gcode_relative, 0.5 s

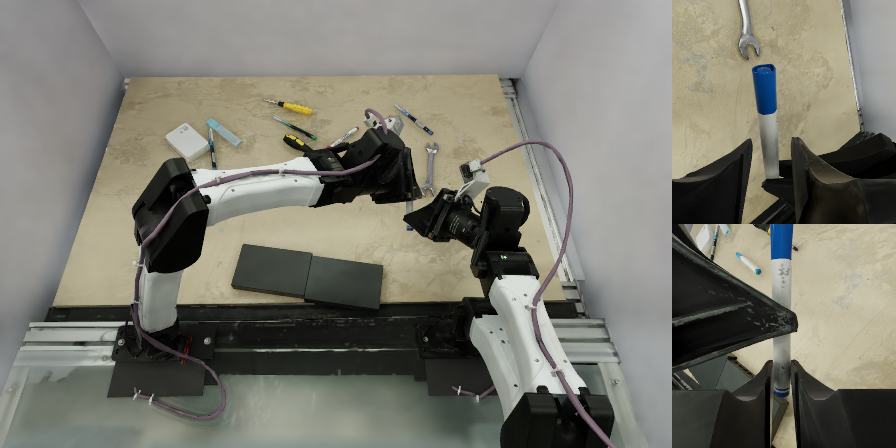R 224 -200 122, 73 57 -38, 28 -76 -59, 14. L 268 -191 145, 49 -62 -61, -27 -77 57, 35. Camera -186 -36 830, 49 -1 -87, -1 -100 0

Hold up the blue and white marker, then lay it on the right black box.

T1 G91 G1 X-0.1 Y0.0 Z-0.9 A0.1 B0.4 C0.1 S0.0
T2 G91 G1 X0.3 Y0.4 Z0.1 A0.1 B0.1 C-0.6 S0.0
